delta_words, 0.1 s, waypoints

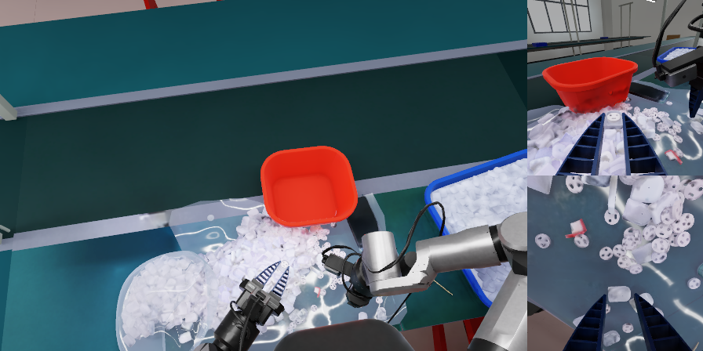R 249 1074 165, 0 100 0, 51 0 86, 35. L 46 997 206, 58 6 81, 81 0 -59, 21. Camera 1102, 0 91 42, 100 0 0

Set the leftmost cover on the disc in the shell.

R left 2 down 9 tipaway 0 open 1 L right 0 tipaway 0 close 9
